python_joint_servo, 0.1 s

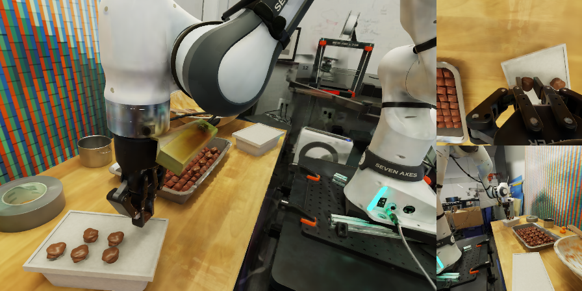R joints 28 25 15 -119 -11 143 44, 428 406 103, 0 0 -100, -12 99 0, 23. Camera 194 665 417, 34 -83 -44, -90 -42 11
arm.servo_j([0.489, 0.441, 0.270, -2.069, -0.188, 2.496, 0.769])
arm.gripper.move(0.023)

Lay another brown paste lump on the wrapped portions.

arm.servo_j([0.362, 0.351, 0.255, -2.188, -0.160, 2.531, 0.620])
arm.gripper.move(0.022)
